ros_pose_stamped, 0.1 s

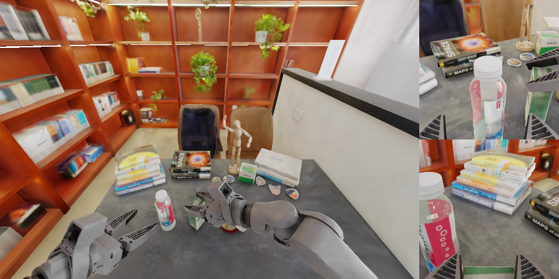R 249 85 130, 52 69 -50, 80 -59 0, 58. L 157 227 171, 78 -36 -50, -42 -91 0, 85. Base. Camera -113 25 649, 84 -1 -55, 0 -100 0
right_pose: {position: {x: 0.2493, y: 0.0854, z: 0.1302}, orientation: {x: -0.773, y: -0.391, z: -0.446, w: 0.224}}
right_gripper: {position: 0.0576}
left_pose: {position: {x: 0.1568, y: 0.2275, z: 0.1707}, orientation: {x: 0.846, y: -0.188, z: 0.488, w: 0.108}}
left_gripper: {position: 0.0850}
base: {forward: 0.0000, left: 0.0000, turn_left: 0.000}

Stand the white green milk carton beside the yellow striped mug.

right_pose: {position: {x: 0.2489, y: 0.0857, z: 0.1304}, orientation: {x: -0.773, y: -0.391, z: -0.446, w: 0.224}}
right_gripper: {position: 0.0752}
left_pose: {position: {x: 0.1569, y: 0.2277, z: 0.1707}, orientation: {x: 0.846, y: -0.187, z: 0.488, w: 0.107}}
left_gripper: {position: 0.0860}
base: {forward: -0.0001, left: 0.0000, turn_left: 0.000}
